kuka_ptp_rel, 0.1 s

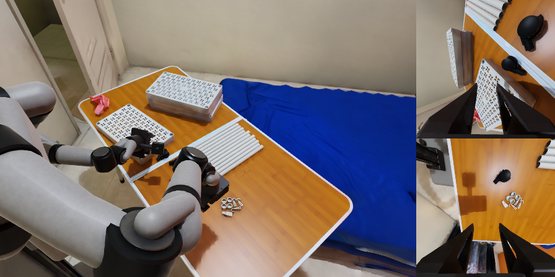R joints -71 58 -88 -115 3 38 -53, 365 -184 159, 0 0 -100, 99 16 0, 50. L joints 22 42 -43 -142 -81 79 -29, 361 194 103, 72 35 -60, -46 -40 -79, 37. Camera 134 -507 860, 40 56 -73, 82 -58 0

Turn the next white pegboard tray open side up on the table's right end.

R: GRIP(50.5)
L: PTP_REL {A1 -0.90, A2 -1.21, A3 1.26, A4 0.71, A5 0.75, A6 -0.72, A7 -1.19}
L: GRIP(28.2)
